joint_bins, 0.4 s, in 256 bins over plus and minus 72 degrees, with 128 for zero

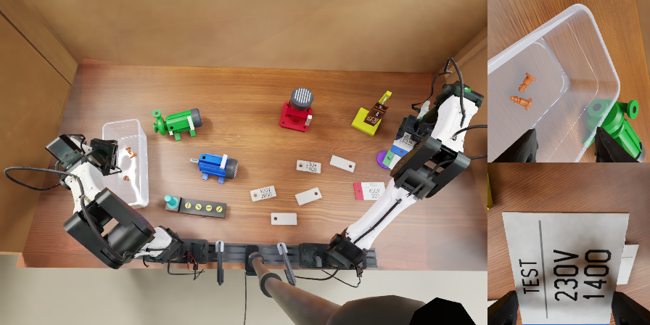R joints -34 135 125 -81 0 -8, 373 -507 109, -1 1 -100, -46 -89 0, 63. L joints 48 85 52 -22 28 -33, 302 469 143, 69 7 -73, 70 -32 63, 37. Camera -37 23 930, 36 2 -93, 4 -100 -1

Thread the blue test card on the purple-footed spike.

128 128 123 133 128 129 157 128 128 128 128 128 128 103
